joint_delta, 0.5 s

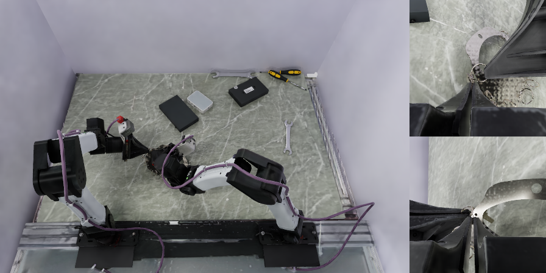R joints 68 120 65 28 41 76, 281 160 74, 86 37 -35, -5 -62 -79, 3. L joints 10 98 44 -22 73 61, 295 199 71, 23 -93 -28, -92 -30 24, 2. Camera -175 7 957, 51 -3 -86, -1 -100 3

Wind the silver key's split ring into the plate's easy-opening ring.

R490504474557480581497 L515501429724565363498
